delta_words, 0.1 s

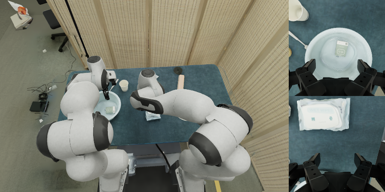R -23 944 497, -12 99 -3, 8 -2 -100, 70. L -261 919 569, 0 100 -2, 28 -2 -96, 85. Camera 1141, 0 86 51, 100 0 0

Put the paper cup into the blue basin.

R right 49 up 20 near 14 tipaway 1 cw 1 tipright 2 close 1 L right 18 down 16 away 45 tipaway 1 cw 2
